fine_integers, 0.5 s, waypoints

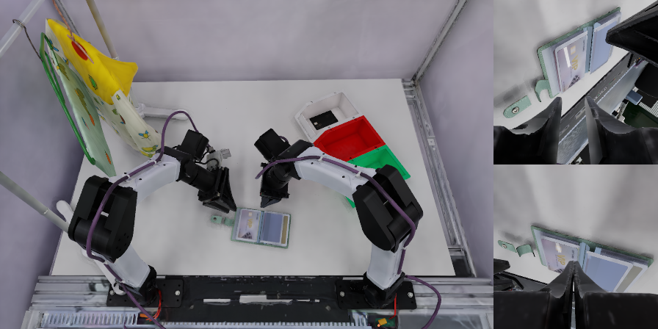R 243 -14 52, 4 32 -95, -10 -94 -32, 0. L 222 82 71, -11 -68 -72, -11 -71 69, 25. Camera -134 2 972, 48 3 -88, 1 -100 -3
24329,-1386,5226,-28131,1455,-403,0,22196,8178,7141,23729,-1863,-724,2513

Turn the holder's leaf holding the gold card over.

23989,-1120,3429,-28391,1786,-86,0,22189,8188,7144,23734,-1867,-740,2600
